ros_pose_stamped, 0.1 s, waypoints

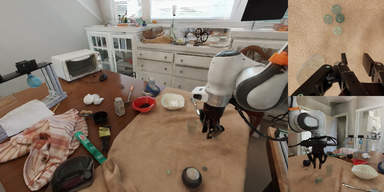R 386 23 66, -1 0 -100, -65 76 1, 34. Camera 387 525 529, 45 -72 -52, -86 -52 -3
pose: {position: {x: 0.3865, y: 0.0229, z: 0.0657}, orientation: {x: 0.347, y: -0.938, z: -0.003, w: 0.005}}
gripper: {position: 0.0338}

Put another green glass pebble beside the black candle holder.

pose: {position: {x: 0.3798, y: -0.0044, z: 0.0656}, orientation: {x: 0.358, y: -0.933, z: -0.025, w: -0.014}}
gripper: {position: 0.0395}
